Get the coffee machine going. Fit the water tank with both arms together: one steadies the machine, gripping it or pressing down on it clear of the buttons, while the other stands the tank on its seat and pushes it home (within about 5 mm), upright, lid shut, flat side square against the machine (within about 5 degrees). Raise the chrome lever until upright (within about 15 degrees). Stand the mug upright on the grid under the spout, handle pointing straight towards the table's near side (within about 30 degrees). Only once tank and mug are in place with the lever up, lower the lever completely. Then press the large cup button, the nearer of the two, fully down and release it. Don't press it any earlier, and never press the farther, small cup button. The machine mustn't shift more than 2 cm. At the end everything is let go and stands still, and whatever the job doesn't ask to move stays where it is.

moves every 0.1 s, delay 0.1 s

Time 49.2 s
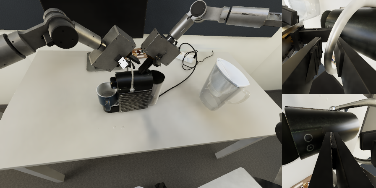C550 R511601365445582485421443479000e617526350 L505590363565565539435574483020e404561288 E480552

R500503500 L493502499
R500506500 L486505497
R500507499 L475505494500500497500
R499507499500500501500 L466504491501500494500
R500504500 L462509492501500494500
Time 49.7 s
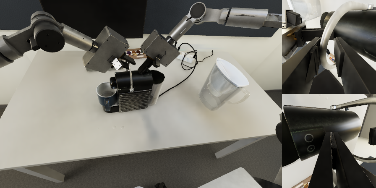C550 R510602365444581486421442480000e617527350 L498590361568562539438577485020e396565287 E480552

R500502499 L462514492501500494500
R499502499 L464519492501499494500
R500502500 L465524492501499494500
R500503500 L470530493501499493500
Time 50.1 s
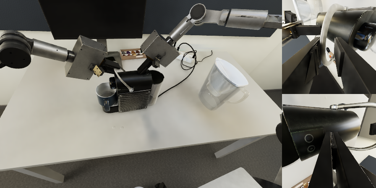C550 R510602365443581486422441480000e617527350 L484595357574553541447584488020e379577279 E480552

R499503500 L474534494500499493500
R499502500 L479537495500499494500
R499502500 L485537496501499494500
R500502500 L490531496500500496500
